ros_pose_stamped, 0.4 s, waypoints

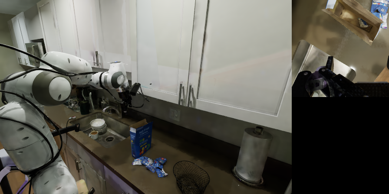R 477 320 357, 25 5 -97, -70 -68 -22, 89. Camera 43 -509 759, 54 78 -31, 82 -57 0
pose: {position: {x: 0.4769, y: 0.3198, z: 0.3568}, orientation: {x: -0.911, y: 0.391, z: -0.105, w: 0.074}}
gripper: {position: 0.0885}

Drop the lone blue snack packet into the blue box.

pose: {position: {x: 0.4835, y: 0.3195, z: 0.3579}, orientation: {x: -0.908, y: 0.400, z: -0.106, w: 0.067}}
gripper: {position: 0.0888}
